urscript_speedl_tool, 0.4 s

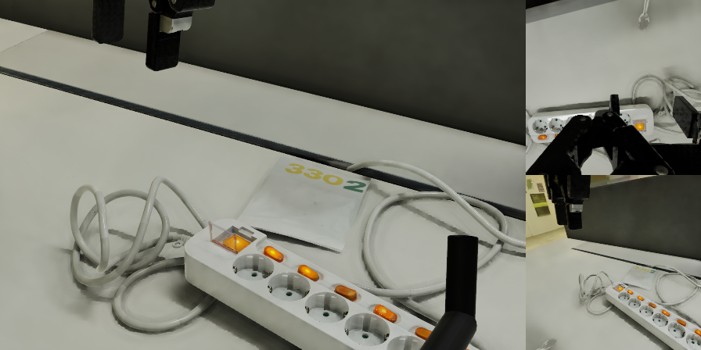R -85 194 477, -13 99 -10, -71 -2 70, 55. Camera 503, 0 53 85, 100 0 0

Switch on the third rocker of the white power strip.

speedl(in_tool([-0.109, -0.056, 0.077, 0.03, -0.08, -0.04]), a=5)
rq_move(255)
